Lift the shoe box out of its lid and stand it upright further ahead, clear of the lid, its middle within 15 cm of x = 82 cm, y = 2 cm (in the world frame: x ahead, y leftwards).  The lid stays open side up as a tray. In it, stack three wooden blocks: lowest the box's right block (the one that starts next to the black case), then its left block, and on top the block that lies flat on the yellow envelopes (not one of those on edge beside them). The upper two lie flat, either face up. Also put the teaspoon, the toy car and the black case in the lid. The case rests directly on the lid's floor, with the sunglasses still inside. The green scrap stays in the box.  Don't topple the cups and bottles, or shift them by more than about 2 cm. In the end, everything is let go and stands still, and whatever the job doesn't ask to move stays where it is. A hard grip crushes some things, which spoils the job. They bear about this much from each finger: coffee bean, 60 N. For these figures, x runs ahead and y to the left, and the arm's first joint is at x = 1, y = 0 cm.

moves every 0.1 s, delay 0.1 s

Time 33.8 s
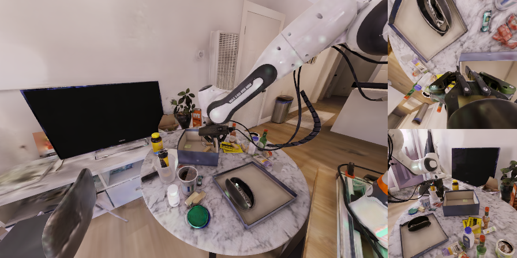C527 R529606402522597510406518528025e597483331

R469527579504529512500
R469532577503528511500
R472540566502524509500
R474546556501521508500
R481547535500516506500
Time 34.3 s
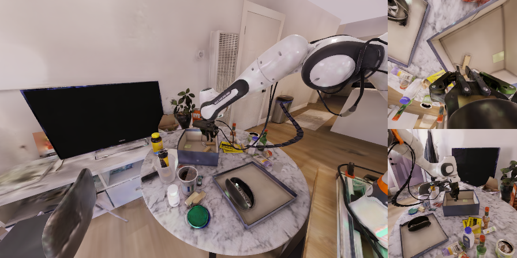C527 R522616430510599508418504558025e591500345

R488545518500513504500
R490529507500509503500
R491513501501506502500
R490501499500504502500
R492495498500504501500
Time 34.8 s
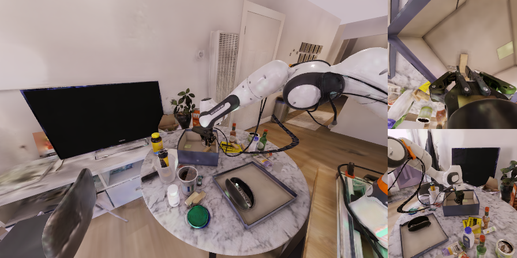C527 R520630437507599507425501566025e588513351

R493494498500504501500
R496496497500504501500
R497497497499503500500
R500498497
R501498498
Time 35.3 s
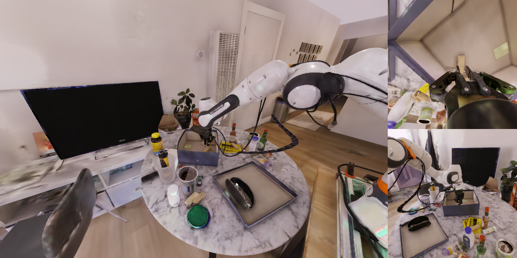C527 R518629437506600507426499568025e588513351

R502499499
R502499499
R502499500
hold
hold
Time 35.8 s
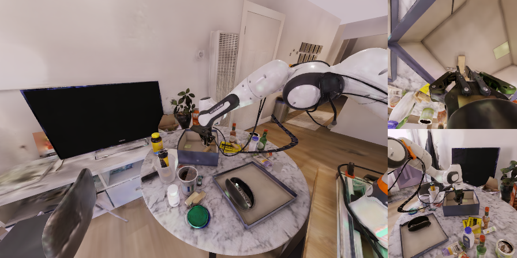C527 R518629436506600506427500569025e588514352

hold
hold
R501500500501499500530
R501500500501499500530
R498509506500499501527
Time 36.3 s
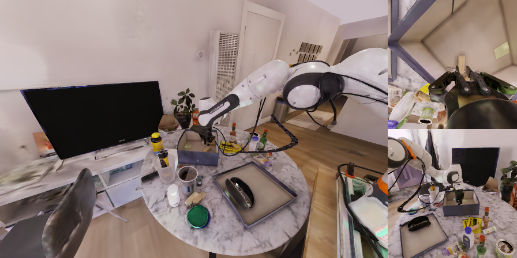C527 R518629436506600506427500568032e588514352

R496517511499499502517
R495527514499499502508
R495535516
R496536513
R495533510
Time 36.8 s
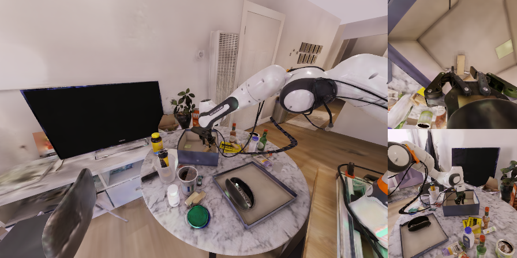C527 R518634439506600505428500569054e589518354

R496526504500497501500
R498520500500497502500
R498512500500497502500
R497507501500498502500
R497505502501498502500
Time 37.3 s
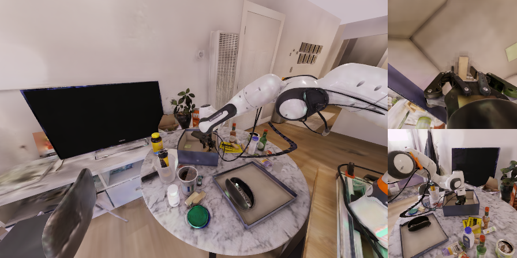C527 R519642439507600504428502569054e588524356

R497504502501498502500
R497504502501498502500
R497504502501498502500
R498505502
R499504501
R500503500
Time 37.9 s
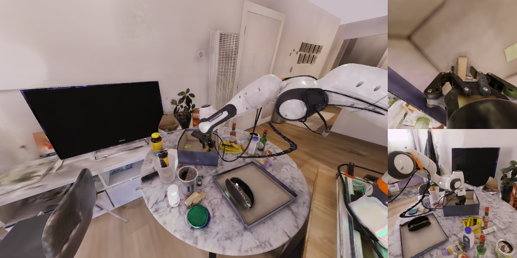C527 R519642439505600505427500568054e588524356

hold
hold
hold
hold
hold
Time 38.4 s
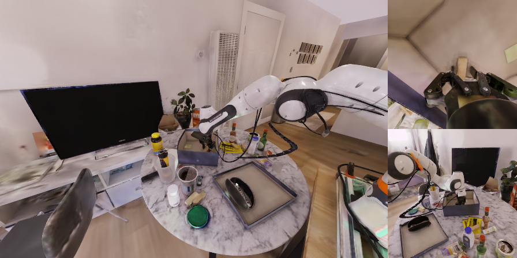C527 R518643440504600505426500568054e588525356

hold
hold
hold
R500499499500500500460
R500500499500500500460
R500500499499500500460
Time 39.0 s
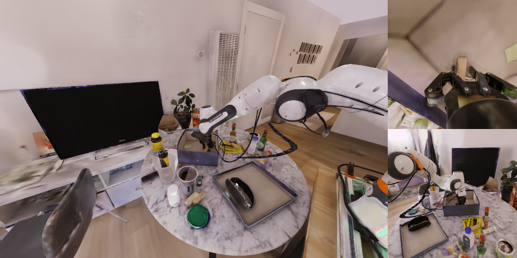C527 R518643440504600505426500568051e588525356

R501500499499500500460
R501500499500500500469
R501500499500500500476
R501486499500499500476
R501473499499498500476
R502450495499494500490
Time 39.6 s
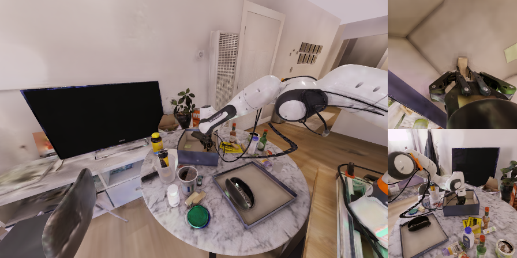C527 R518642440504600506426499567025e588524356

R504432490498491499490
R512419476497486498490
R519414464497483497490
R531424447496479497490
R540435433496477497490
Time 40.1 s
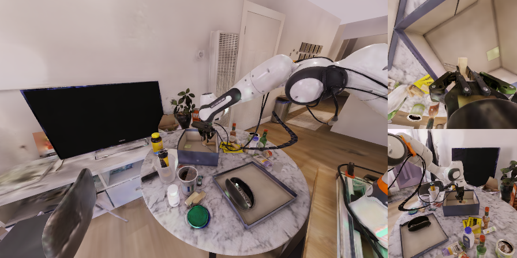C527 R517620437502600506417498556025e591508352

R553455424496475497490
R560468420497473498490
R568484423497472499490
R573494428497471500490
R576502435498471501490
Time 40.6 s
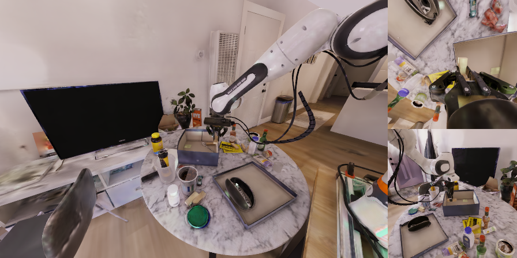C527 R534607414504600501404503528025e603482340

R577507442499470501490
R576511447499471502490
R575513450499471502490
R572519454499472503490
R569523457500473503490
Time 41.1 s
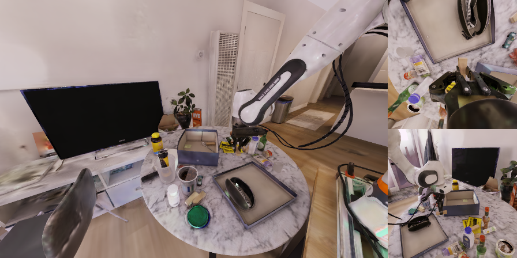C527 R559614396504600498400504496025e617469333

R559533463500476503490
R550542468500478503490
R532547480500483503490
R518551490500486502490
R504548500501490502490
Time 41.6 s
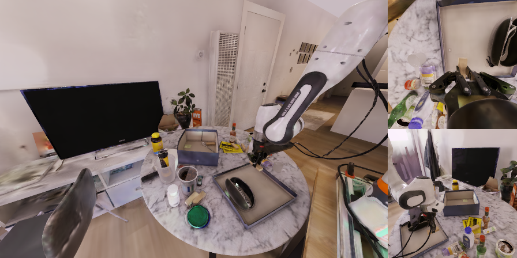C527 R584627380503600496406502467025e622467334

R496545506501494502490
R490536509501496502490
R485527513
R483517514
R483510514
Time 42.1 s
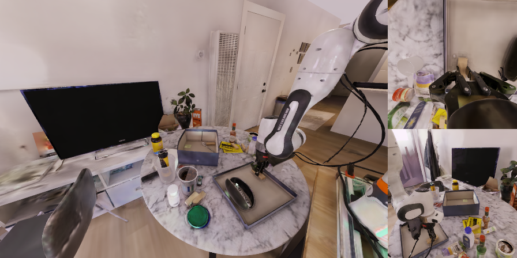C527 R589641377503600497409502459025e615475343

R484506512
R485504511
R486504511
R488504509
R493504506
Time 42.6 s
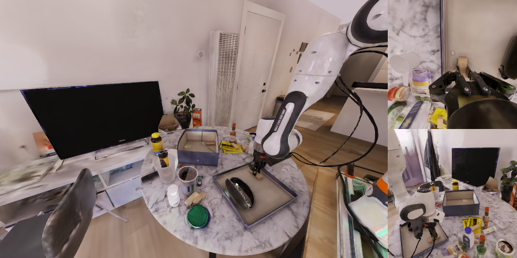C527 R586643379502600497409501459025e614477345

R497503503
hold
hold
hold
hold
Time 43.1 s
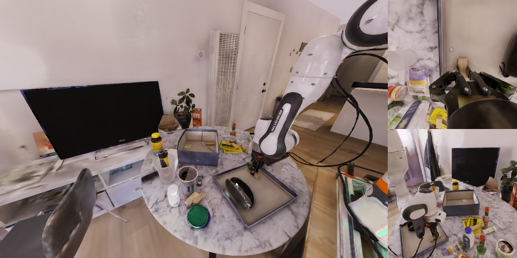C527 R584644381501600497409500459025e613478346

R500499499500500499517
R500499499500500499517
R500483500500500499517
R499467501500500499509
R491449507500497499500
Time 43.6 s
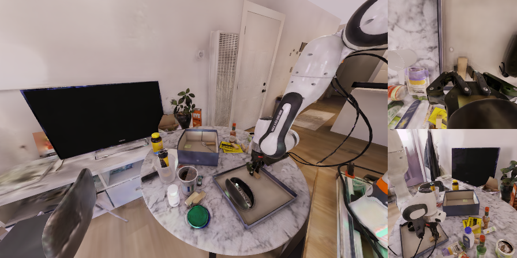C527 R584643381501600498409500459041e614477345

R484433512501494499500
R470426523503488499500
R459426531504485499500
R450436538505482498500
R446446543506479496500
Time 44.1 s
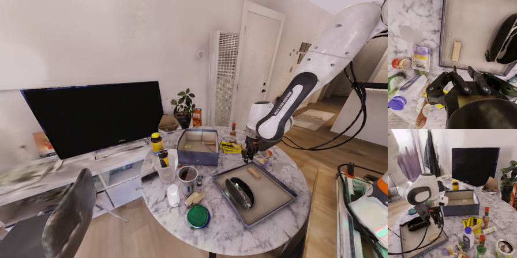C527 R573623390501600502416501446042e620469336

R443458548507476494500
R442467552507474493500
R440476558507472492500
R437484563507471491500
R438494570508471490500
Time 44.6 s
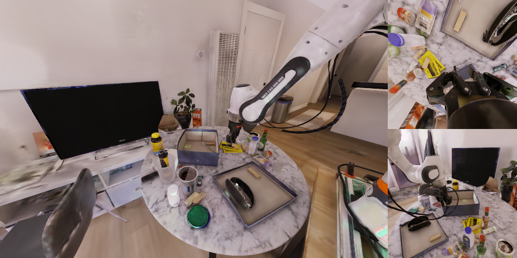C527 R551606407501599512437510423042e617470336

R438500574508471489500
R446509581508471489500
R453515587507472489500
R466530588507474489500
R476543588506476489500
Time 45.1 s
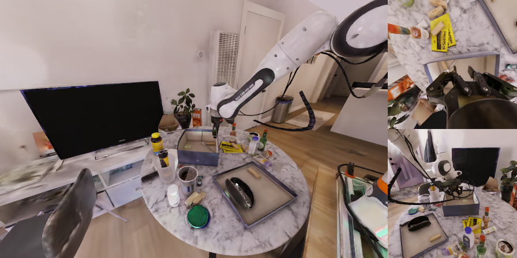C527 R531606432504597523471523407042e605485346

R486554574505480490500
R491561561505483491500
R496555542504487493500
R498547529504490495500
R496527519503493497500
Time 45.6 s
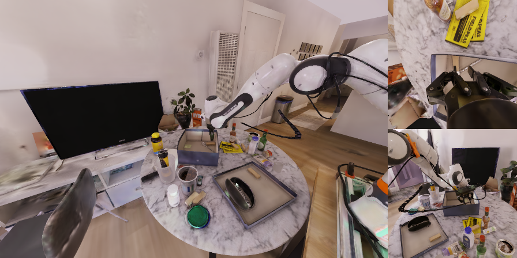C527 R529626453508595529496529404042e597508359

R495510513503496499500
R495497510503498499500
R495492508
R497491507
R498493506
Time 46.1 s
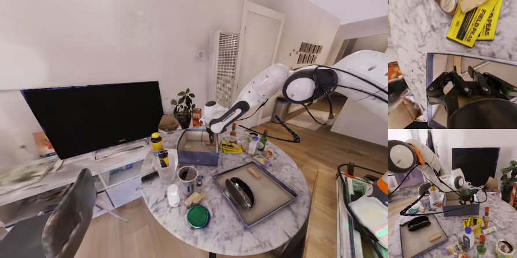C527 R528633455508595530500530405042e596514361

R500496504
R501498502
hold
hold
hold
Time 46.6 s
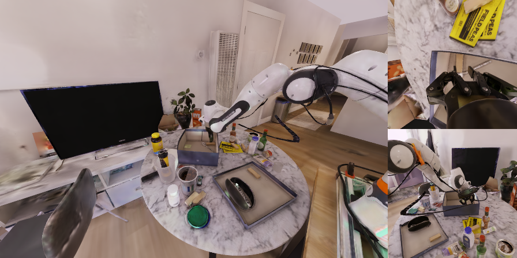C527 R527631457508594532501532405042e596514361

hold
hold
hold
R498511506
R496523512500499500500
R496530515
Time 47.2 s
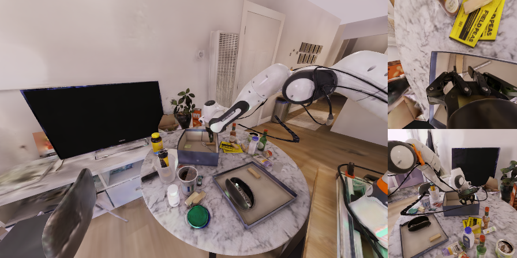C527 R528631457509594532501532405042e596515361

R496535517
R499530511
R501523506
R499512502
R497504501
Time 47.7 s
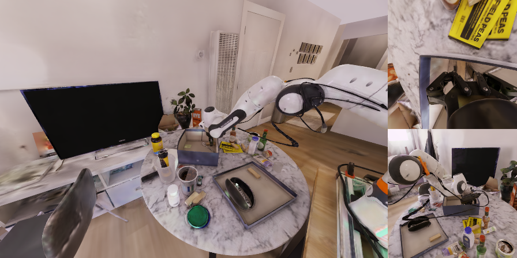C527 R529642460510594532501532405042e595526364

R500500500500500500500
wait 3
R500500500499499501500
R500501500497498503500
R500501500496498504500
R499502500495497505500
R499502500496496504500
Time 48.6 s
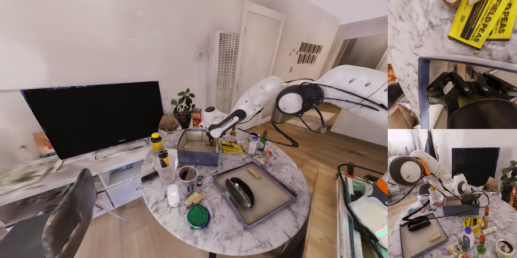C527 R529643461510595531500531405042e596526365

R498501499497496503500
R497501498498497503500
R496501497498497502500
R496501496498497502500
R497501497499498502500
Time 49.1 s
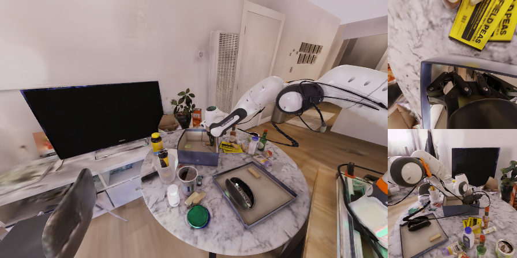C527 R530643461508596529501529404042e597526366

R498501497
R499501498
R501501498
R502501498
R502501498
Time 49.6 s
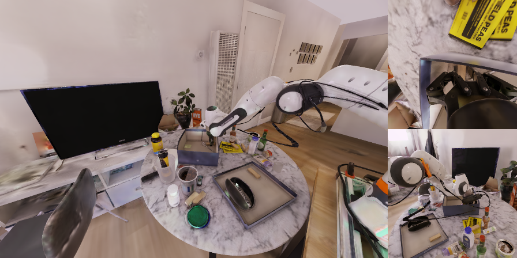C527 R529643461505596528502528404042e597526366

R502501498
R502501498
R502501498
R502501498
R502501498
R502501498
R502501498
R502501498499500499460
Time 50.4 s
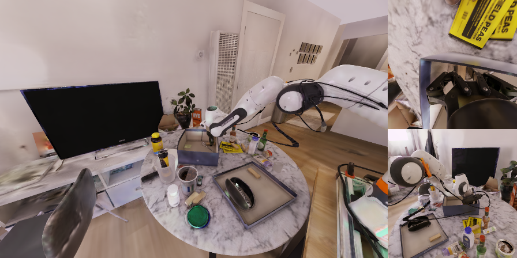C527 R529643461505596528502528404042e597526366

R502501498499500499460
R502501499499500499462
R502500501500500499472
R502485501500500499474
R501471500500500499474
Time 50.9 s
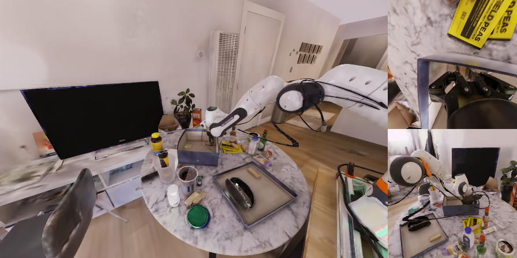C527 R529643460505596528502528404027e597525366

R497449496500501499474
R491429491
R484415477499506500490
R479411463498512501490
R486420447498518501490
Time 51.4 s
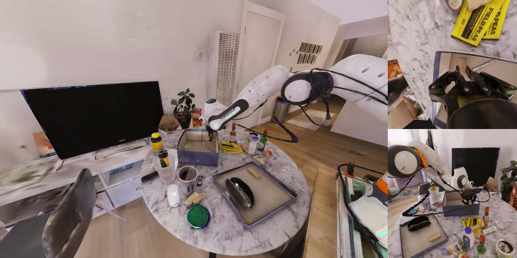C527 R526628458506596527500527404027e598515363

R495432436498522501490
R520450431498527501490
R541463430499530501490
R561476434499533500490
R571483436500535501490
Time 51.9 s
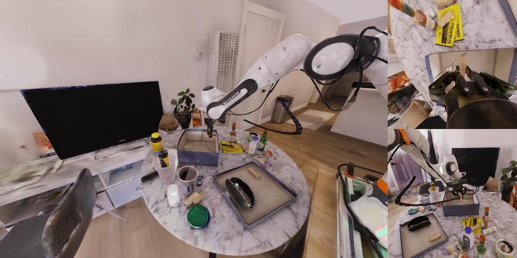C527 R525611438511597521477523406027e599496353

R574490440501536501490
R573495442502536502490
R571501443503535502490
R567506444504534502490
R562513444505533501490
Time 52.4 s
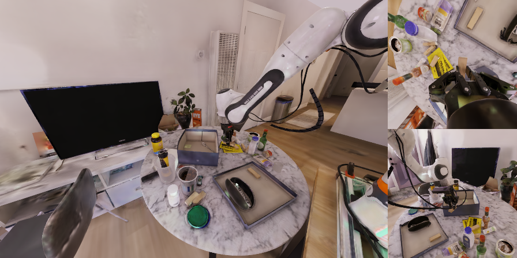C527 R555613415523597511437523426027e609478341

R558519446505531501490
R548524452506526500490
R539528458506522500490
R524527470506516501490
R512525479506512501490
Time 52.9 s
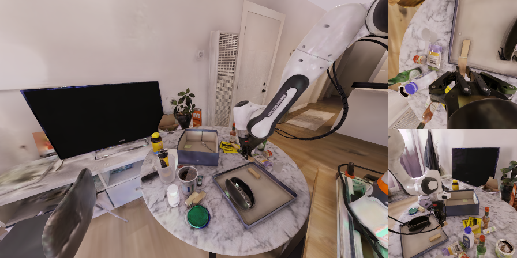C527 R579626393528596503416526452027e613473336

R501514494506507501490
R493506505505504501490
R489500512505502501490
R487497516505501502490
R487497516505501502490
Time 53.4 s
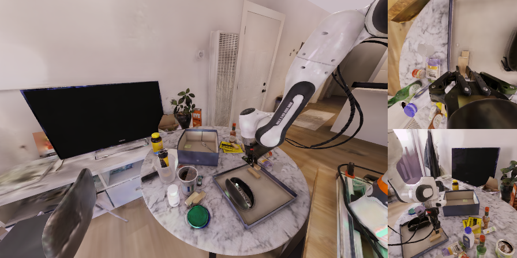C527 R584631386529596502413527459027e612473336

R487497515505500502490
R489497513504500501490
R491498510
R494499507
R497501504
